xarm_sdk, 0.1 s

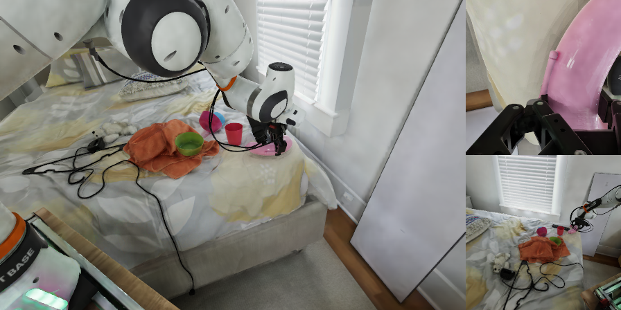R 741 -148 17, 20 11 -97, 73 65 22, 51. Camera 44 -428 535, 67 47 -58, 52 -85 -9
arm.set_servo_cartesian([741.2, -147.8, 17.2, 167.0, 2.8, 131.0])
arm.set_gripper_position(491)

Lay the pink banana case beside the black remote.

arm.set_servo_cartesian([747.8, -143.3, 16.3, 166.1, 1.0, 131.5])
arm.set_gripper_position(105)
